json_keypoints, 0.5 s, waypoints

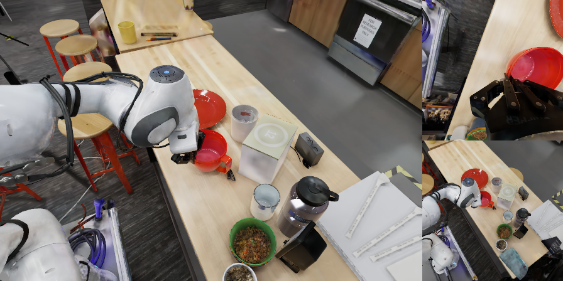R 403 154 84, 12 5 -99, 90 41 13, 5. Camera 250 -289 697, 29 60 -75, 90 -44 0
{"arm": {"points": [389.0, 147.2, 202.7, 392.2, 148.5, 82.1, 414.6, 158.8, 85.4]}}

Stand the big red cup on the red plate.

{"arm": {"points": [404.0, 219.6, 262.0, 409.7, 222.4, 141.7, 428.1, 230.8, 144.5]}}
